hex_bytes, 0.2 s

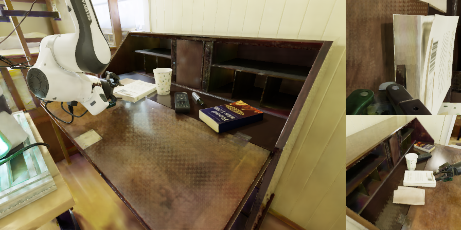R -228 257 688, 26 39 88, 19 -92 35, 52. Camera 286, 0 48 88, 100 0 0

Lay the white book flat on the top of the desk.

7FD8068047FF7FA81068C
